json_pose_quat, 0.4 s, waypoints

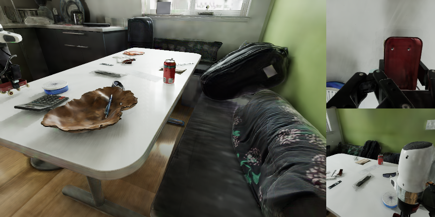R 329 379 48, -3 1 -100, -42 91 3, 50. Camera 267 -510 327, 66 55 -51, 65 -76 4
{"arm": {"position": [0.329, 0.379, 0.048], "rotation": [0.013, 0.214, -0.977, -0.010], "gripper": 0.050}}

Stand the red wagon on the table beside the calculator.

{"arm": {"position": [0.338, 0.381, 0.045], "rotation": [0.000, 0.210, -0.978, 0.003], "gripper": 0.010}}
